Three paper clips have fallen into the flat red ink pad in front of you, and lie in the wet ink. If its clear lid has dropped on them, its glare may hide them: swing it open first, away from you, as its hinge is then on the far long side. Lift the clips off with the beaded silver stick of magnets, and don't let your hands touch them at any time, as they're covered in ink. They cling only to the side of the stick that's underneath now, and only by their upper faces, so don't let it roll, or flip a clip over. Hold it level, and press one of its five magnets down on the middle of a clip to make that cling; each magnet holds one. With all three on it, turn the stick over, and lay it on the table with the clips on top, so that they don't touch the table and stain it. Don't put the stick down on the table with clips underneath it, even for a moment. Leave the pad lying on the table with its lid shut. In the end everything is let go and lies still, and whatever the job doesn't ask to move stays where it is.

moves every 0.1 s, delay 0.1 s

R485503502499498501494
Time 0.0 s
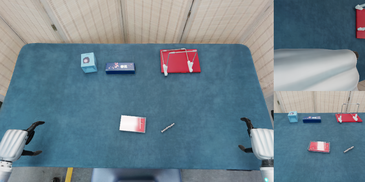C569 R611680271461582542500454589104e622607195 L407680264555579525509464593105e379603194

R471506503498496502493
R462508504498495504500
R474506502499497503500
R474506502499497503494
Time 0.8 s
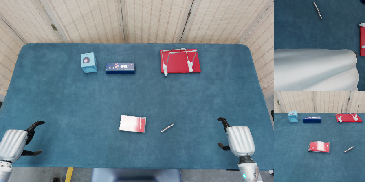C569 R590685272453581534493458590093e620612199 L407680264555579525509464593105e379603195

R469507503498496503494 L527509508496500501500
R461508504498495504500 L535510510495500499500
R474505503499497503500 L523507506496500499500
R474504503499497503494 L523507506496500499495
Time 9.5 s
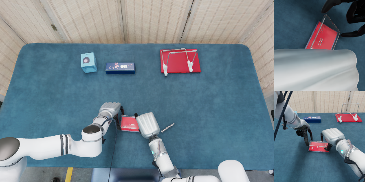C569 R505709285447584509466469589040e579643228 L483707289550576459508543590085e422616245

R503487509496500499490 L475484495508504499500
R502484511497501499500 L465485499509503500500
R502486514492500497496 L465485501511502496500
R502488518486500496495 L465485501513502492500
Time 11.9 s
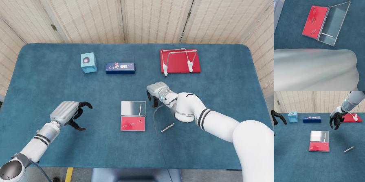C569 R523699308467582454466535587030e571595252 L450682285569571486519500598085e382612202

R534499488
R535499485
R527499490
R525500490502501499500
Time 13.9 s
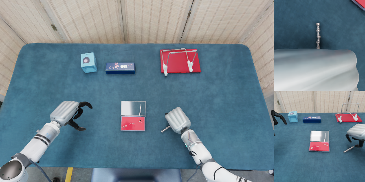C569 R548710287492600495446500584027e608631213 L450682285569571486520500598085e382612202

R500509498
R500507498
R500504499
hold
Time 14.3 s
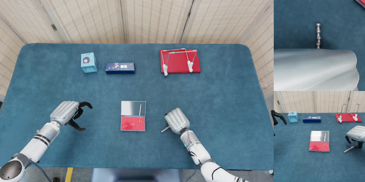C569 R548713287492600495446500584027e607632212 L450682285569571486520500598086e382612202

hold
hold
hold
R500507499500500500492
R501513499500500500492
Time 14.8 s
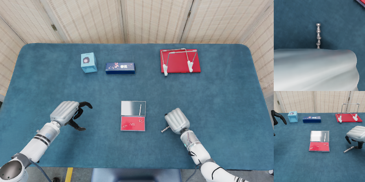C569 R548713287491599495446500584024e606633212 L450682285569571486520500598086e382612202

R500514498499500500495
R500511499
R500507500
R500505501
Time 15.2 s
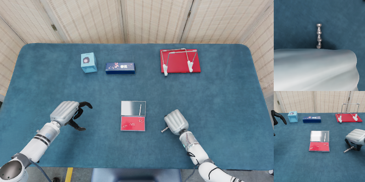C569 R548718286492599494446501584016e605636211 L450682285569571486520500598086e382612202

R500502501
hold
R501501499500500500487
R501502499500500500487
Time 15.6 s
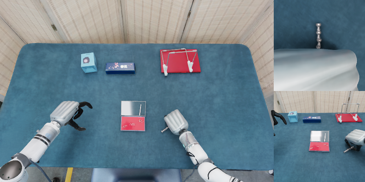C569 R548719286492599494446500584012e604636210 L450682285569571486520500598086e382612202

R501501500500500500495
R500501500500500500495
R495488500500497500495
R490475500500494500495
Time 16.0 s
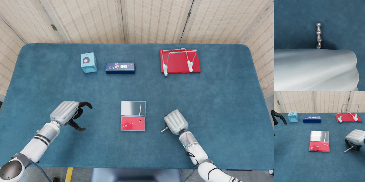C569 R547718286492599493445501584009e605635211 L450682285569571486520500598086e382612202

R478478504501488500495
R470489505501483500495
R477495503500488500495
R478495504501488499495
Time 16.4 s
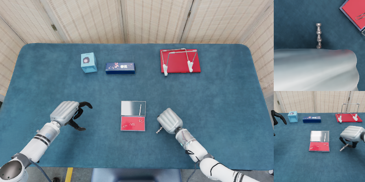C569 R538712286492599492432500574009e606631216 L450682285569571486520500598086e382612202

R471495505501483499495
R477496504501487500495
R477496503501488500495
R469496503500484500495
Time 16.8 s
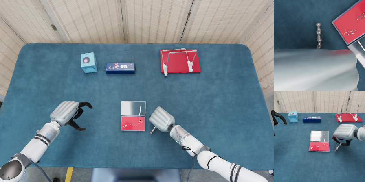C569 R529711287494599491420501560009e603630220 L450682285569571486520500598086e382612202

R475496502500488500495
R479497501500489500495
R478497502501488500495
R477497502501488501495e486517498
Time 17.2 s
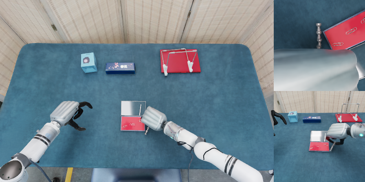C569 R520710288496599490411501545009e600633223 L450682285569571486520500598086e382612202

R484499500500492501495e489513499
R488501500499494500495
R489502501500494500495
R488501502501495500495e489509501
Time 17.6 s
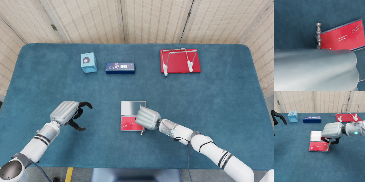C569 R514710288497599490406500534009e595637223 L450682285569571486520500598086e382612202

R490502499500496500495
R491502500500495500495
R492501501500496500495
R491501500500497501495
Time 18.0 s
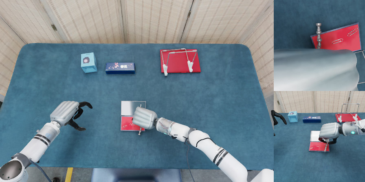C569 R510711288497599490404500528009e591640224 L450682285569571486520500598086e382612202

R492501501500496500495
R496501501
R498499501
hold
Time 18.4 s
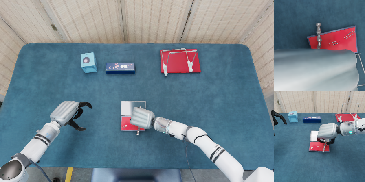C569 R508711288498599489403500524009e589641225 L450682285569571486520500598086e382612202

hold
R499506501
R499512502
R498512500
R498509499
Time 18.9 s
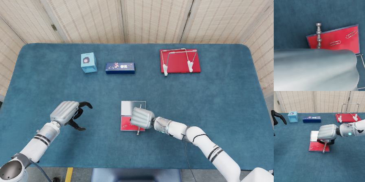C569 R508715289498599490403501524009e587642224 L450682285569571486520500598086e382612202

R499504499
hold
R500491499
R500481499
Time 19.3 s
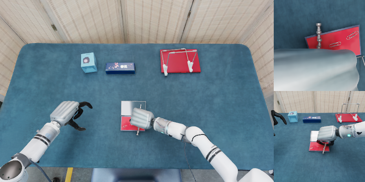C569 R507715288497599489403500524009e586643224 L450682285569571486520500598086e382612202

R490484503502497499495
R479490505502494499495
R475497501501493500495
R478500501500494500495
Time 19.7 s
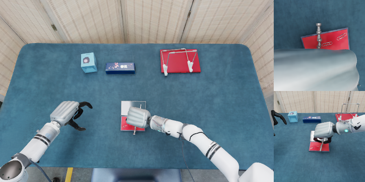C569 R501710289498599490402500518009e585640228 L450682285569571486520500598086e382612202

R488509500e487502507
R495515500
R499515498
R498510498
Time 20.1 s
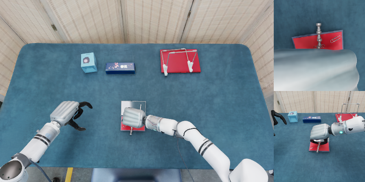C569 R498715289499599490401501516009e580642230 L450682285569571486520500598086e382612202

R499504500
hold
R499491500
R500481500
